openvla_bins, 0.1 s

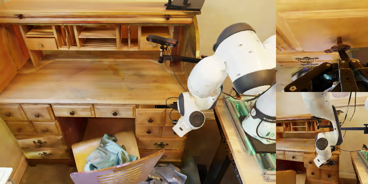R 262 187 1181, 1 22 98, 100 1 -2, 0. Camera 788, 0 -77 -63

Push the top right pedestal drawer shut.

128 124 133 129 128 128 1
